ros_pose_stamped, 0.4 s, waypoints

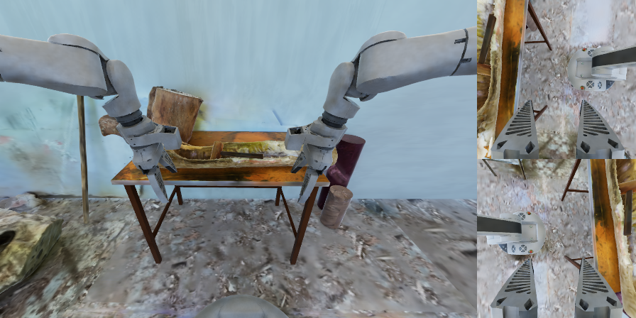R 349 -181 211, 18 13 -98, 98 -6 17, 119. L 348 250 212, 18 -13 -97, -98 -7 -17, 119. Base. Camera -116 24 581, 86 -1 -50, -1 -100 1
right_pose: {position: {x: 0.3485, y: -0.1815, z: 0.2113}, orientation: {x: 0.721, y: 0.684, z: 0.110, w: 0.016}}
right_gripper: {position: 0.1190}
left_pose: {position: {x: 0.3479, y: 0.2497, z: 0.2124}, orientation: {x: -0.723, y: 0.681, z: -0.113, w: 0.014}}
left_gripper: {position: 0.1191}
base: {forward: 0.0000, left: 0.0000, turn_left: 0.000}

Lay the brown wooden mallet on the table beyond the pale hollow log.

right_pose: {position: {x: 0.3482, y: -0.1815, z: 0.2112}, orientation: {x: 0.722, y: 0.683, z: 0.110, w: 0.016}}
left_pose: {position: {x: 0.3479, y: 0.2497, z: 0.2123}, orientation: {x: -0.723, y: 0.681, z: -0.113, w: 0.014}}
left_gripper: {position: 0.1190}
base: {forward: 0.0199, left: -0.0020, turn_left: 0.000}
